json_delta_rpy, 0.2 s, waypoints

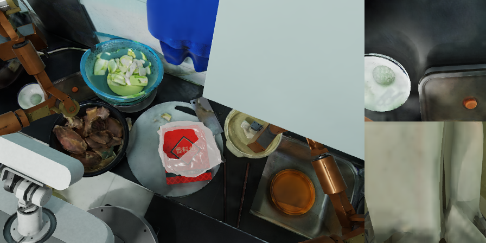R 516 -414 37, 4 13 -99, 95 -30 0, 37. L 433 461 153, 1 0 -100, 70 -72 1, 84. Camera 157 -257 1074, 28 12 -95, 40 -92 0

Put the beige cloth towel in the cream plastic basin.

{"right": {"grip": 0.91}, "left": {"position": {"x": -0.2, "y": -0.1, "z": 0.0}}}
